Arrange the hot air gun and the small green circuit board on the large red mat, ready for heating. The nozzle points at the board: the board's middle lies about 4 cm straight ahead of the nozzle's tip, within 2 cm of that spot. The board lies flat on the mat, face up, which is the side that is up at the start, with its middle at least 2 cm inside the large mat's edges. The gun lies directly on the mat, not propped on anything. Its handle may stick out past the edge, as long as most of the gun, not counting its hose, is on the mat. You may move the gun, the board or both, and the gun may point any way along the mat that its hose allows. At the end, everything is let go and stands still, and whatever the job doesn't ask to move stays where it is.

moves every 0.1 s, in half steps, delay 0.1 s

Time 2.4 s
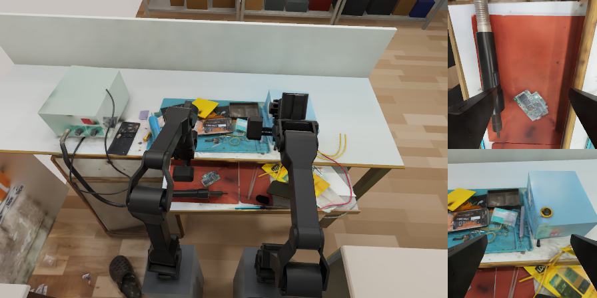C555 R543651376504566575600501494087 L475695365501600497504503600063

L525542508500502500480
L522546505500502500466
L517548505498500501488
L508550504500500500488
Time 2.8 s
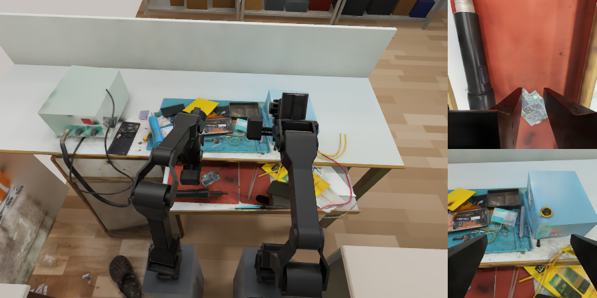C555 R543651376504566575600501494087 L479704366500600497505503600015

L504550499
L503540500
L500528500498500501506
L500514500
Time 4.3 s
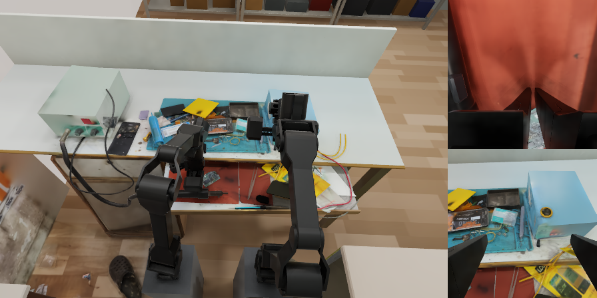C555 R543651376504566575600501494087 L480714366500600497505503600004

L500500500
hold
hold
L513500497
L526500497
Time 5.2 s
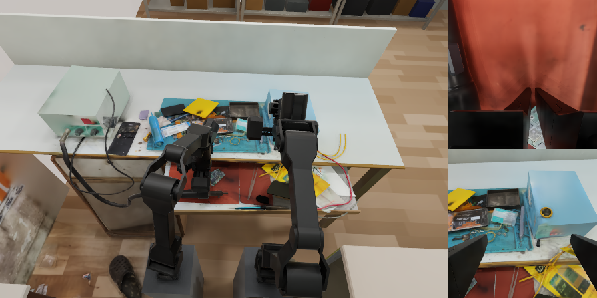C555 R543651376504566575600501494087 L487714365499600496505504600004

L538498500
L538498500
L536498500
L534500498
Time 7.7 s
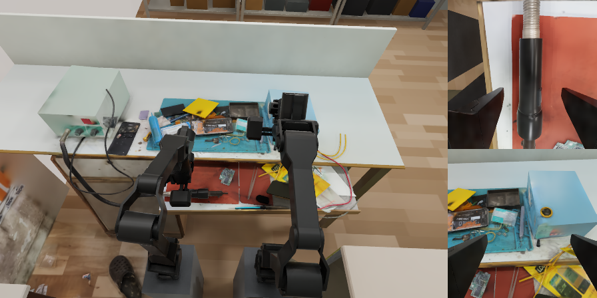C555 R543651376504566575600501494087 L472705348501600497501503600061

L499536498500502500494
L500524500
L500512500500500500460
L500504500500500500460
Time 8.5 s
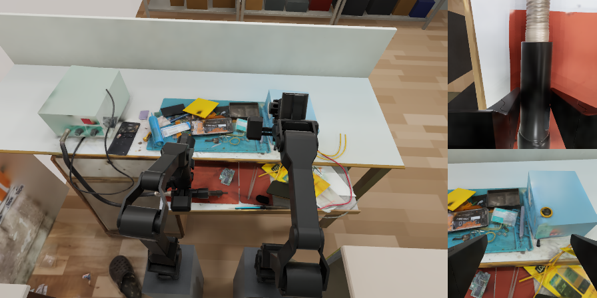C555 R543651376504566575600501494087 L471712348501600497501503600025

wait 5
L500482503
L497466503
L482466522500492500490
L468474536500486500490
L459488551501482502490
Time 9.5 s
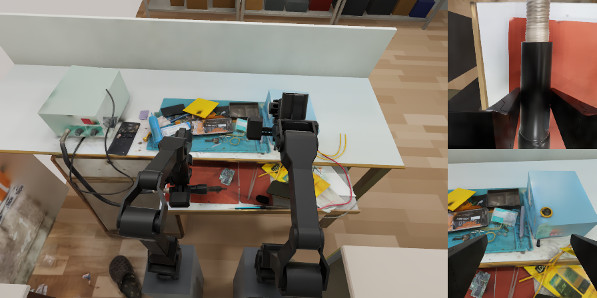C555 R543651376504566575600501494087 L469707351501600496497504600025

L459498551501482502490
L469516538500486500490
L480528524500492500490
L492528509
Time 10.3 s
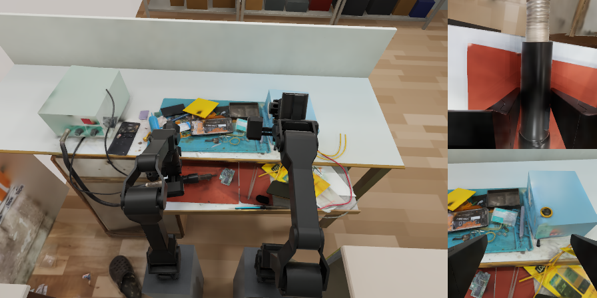C555 R543651376504566575600501494087 L462712360501600497486503599025

hold
L499502498500500500531
L499502498500498500531
L500500500500500500528
L500500500500500500507
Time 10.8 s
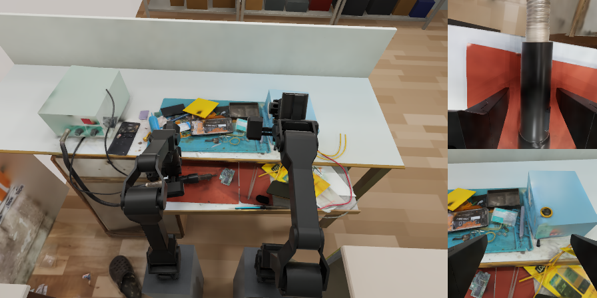C555 R543651376504566575600501494087 L462712360501600497486503599052

hold
hold
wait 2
L500484500
L500468500
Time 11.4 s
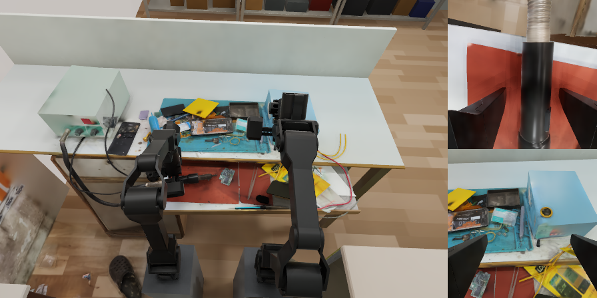C555 R543651376504566575600501494087 L462712360501600497486503599053

L504436499500500500508
L507414497500500500508
L517412492502500499522
L524422486502500499517
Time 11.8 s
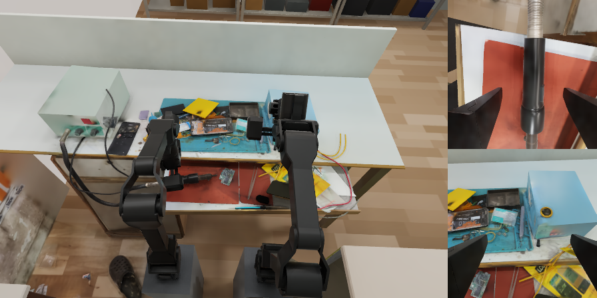C555 R543651376504566575600501494087 L463699359501600497486504599066

L522444490502500499516
L515462493500500500505
L506484498500500500505
L503494500
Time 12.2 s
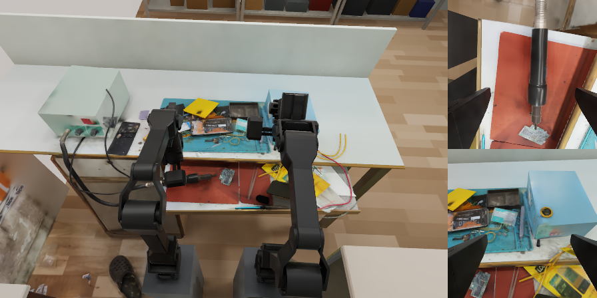C555 R543651376504566575600501494087 L467689358501600497486503599086

hold
hold
hold
hold
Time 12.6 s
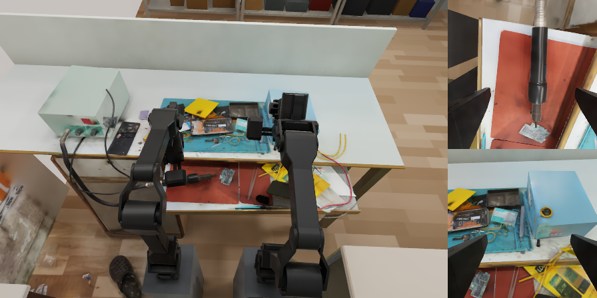C555 R543651376504566575600501494087 L467689358501600497486503599086

hold
hold
hold
hold
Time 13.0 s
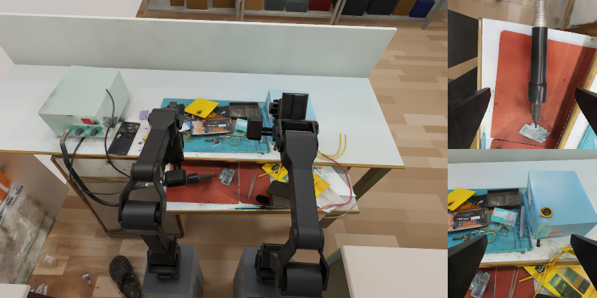C555 R543651376504566575600501494087 L467689358501600497486503599086

hold
hold
hold
hold
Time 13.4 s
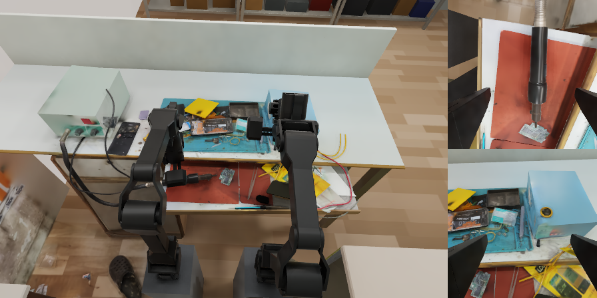C555 R543651376504566575600501494087 L467689358501600497486503599086

done
